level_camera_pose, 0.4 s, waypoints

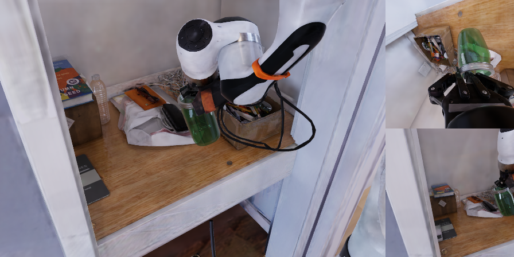R 36 517 856, 9 77 63, -89 34 -29, 14. Camera 756, 0 60 80, 100 0 0
R509629464509577563411534471014

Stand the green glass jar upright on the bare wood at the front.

R505638450498579561401507489000
